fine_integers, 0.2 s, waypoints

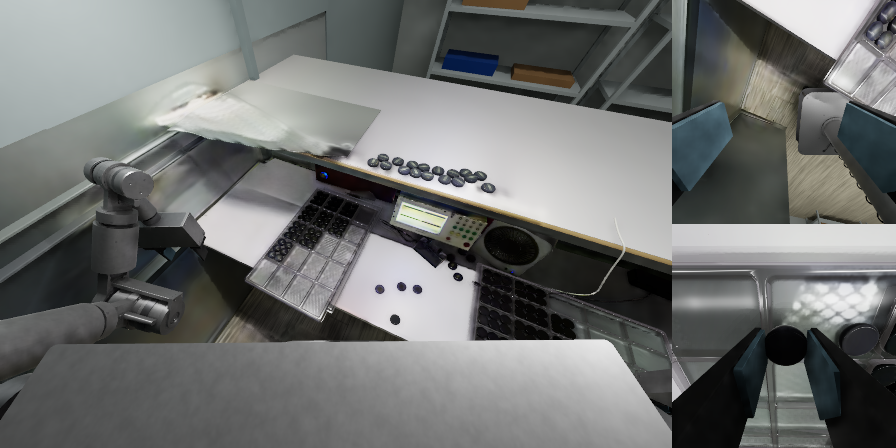R 70 -760 49, -1 0 -100, 45 89 0, 28. L 402 408 203, -1 -1 -100, 1 -100 1, 82. Base. Camera 74 -1 753, 62 -1 -79, -1 -100 0
6969,-76045,4941,-7205,-30464,38,2838,40172,40799,20338,31315,169,-111,8200,0,0,0

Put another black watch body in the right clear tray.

7005,-76052,4264,-7198,-30472,35,2260,40173,40793,20327,31313,160,-113,8200,-18,-11,-1
